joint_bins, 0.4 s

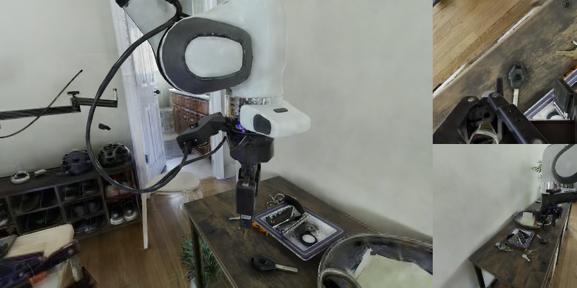R joints -3 7 -4 -138 3 144 29, 485 -53 119, -3 4 -100, 64 77 1, 60. Camera 287 -367 376, 39 87 -31, 90 -43 -5

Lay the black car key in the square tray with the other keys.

128 136 127 129 126 138 135 174
